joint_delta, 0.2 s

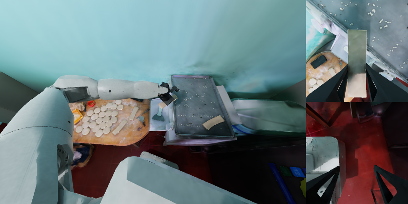R joints 29 -9 -8 47 -2 1 12, 43 -382 -237, 35 0 -94, 0 -100 0, 89. L joints 62 50 -87 -110 108 49 -44, 535 96 324, 29 -19 -94, -56 -83 -1, 41. Torso joints -149. Base. Head 18 58. Camera 141 73 925, 50 18 -85, 33 -94 -1

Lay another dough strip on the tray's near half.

R500500500500500500500499 L512465477521516494493499 B500500500
